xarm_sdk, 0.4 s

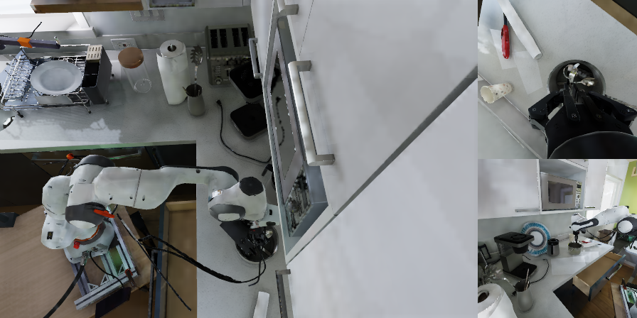R 555 -441 151, -6 -27 -96, -16 95 -25, 14. Camera 358 -620 1315, 25 39 -89, 85 -52 1
arm.set_servo_cartesian([555.3, -440.6, 150.9, -165.2, -5.9, -171.8])
arm.set_gripper_position(140)

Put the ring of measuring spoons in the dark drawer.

arm.set_servo_cartesian([547.1, -429.4, 152.7, -166.0, -5.3, -171.3])
arm.set_gripper_position(5)
